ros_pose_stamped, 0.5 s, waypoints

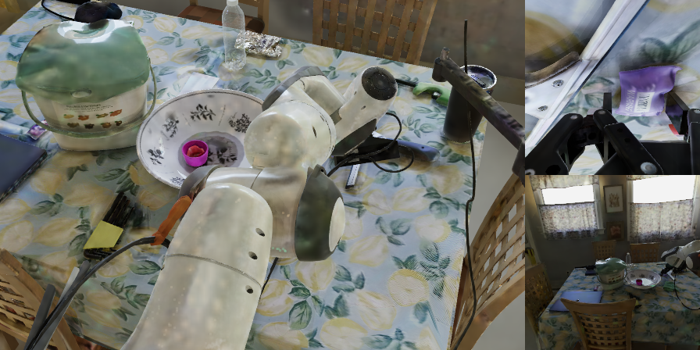R 585 -648 12, 48 -14 -87, 28 96 0, 55. Camera -213 -7 966, 60 -33 -73, -49 -87 -1
pose: {position: {x: 0.5849, y: -0.6475, z: 0.0116}, orientation: {x: 0.136, y: 0.957, z: -0.036, w: 0.255}}
gripper: {position: 0.0545}

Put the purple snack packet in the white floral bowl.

pose: {position: {x: 0.5849, y: -0.6475, z: 0.0236}, orientation: {x: 0.131, y: 0.957, z: -0.036, w: 0.255}}
gripper: {position: 0.0045}
